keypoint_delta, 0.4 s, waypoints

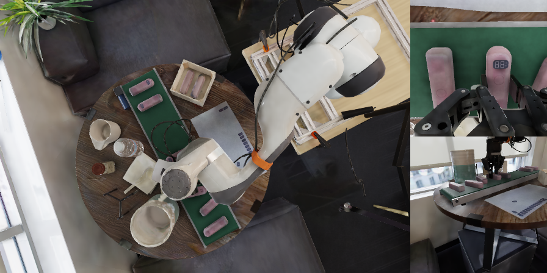R -64 897 -66, 1 100 0, 47 0 -88, 30. Camera 963, 0 100 8, 100 0 0

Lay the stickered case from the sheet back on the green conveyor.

R500502499512500474485501526
